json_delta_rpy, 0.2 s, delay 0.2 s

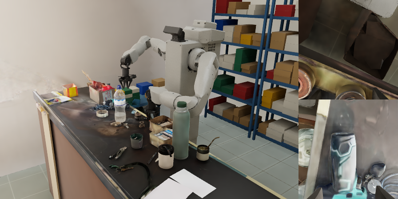R 324 -361 177, 13 20 -97, 96 21 17, 49. L 294 -28 13, -7 -5 -100, -42 91 -1, 46. Camera 1366 1490 844, -53 -77 -34, -82 57 0

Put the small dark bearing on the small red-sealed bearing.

{"right": {"grip": 0.56}, "left": {"position": {"x": 1.2, "y": -0.5, "z": 2.5}, "rotation": {"roll": 0.0, "pitch": -0.1, "yaw": -0.5}, "grip": 0.00}}
